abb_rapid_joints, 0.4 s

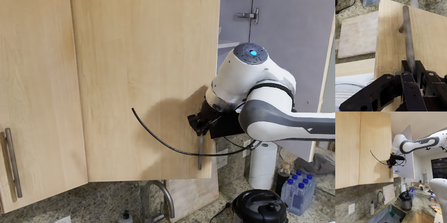R joints 44 -48 -22 -136 -45 119 51, 462 36 770, 60 -15 -78, 23 97 -1, 13. Camera -199 604 1144, 78 -53 -34, -56 -83 0
MoveAbsJ [43.9,-47.7,-22.4,-136.5,-44.6,118.7,50.7], vmax, fine, tool0;
g_MoveTo 12.8;

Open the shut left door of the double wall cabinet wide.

MoveAbsJ [43.4,-49.3,-4.0,-139.3,-39.6,108.1,69.9], vmax, fine, tool0;
g_MoveTo 0.0;
